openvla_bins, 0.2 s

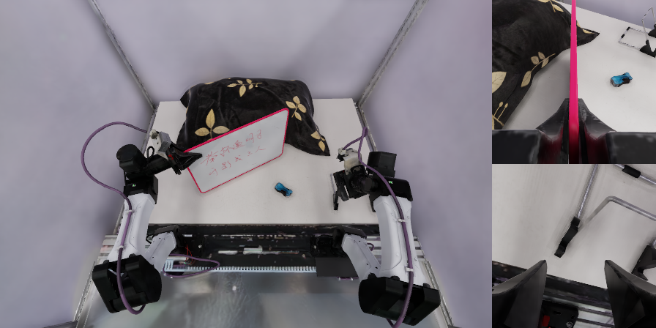R 369 92 762, -6 -1 100, 94 -35 5, 59. L -163 -34 700, 88 -42 21, 46 73 -51, 3. Camera 855, -3 -49 -87

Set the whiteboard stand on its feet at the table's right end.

113 128 130 127 124 124 196 128 128 129 128 129 128 46
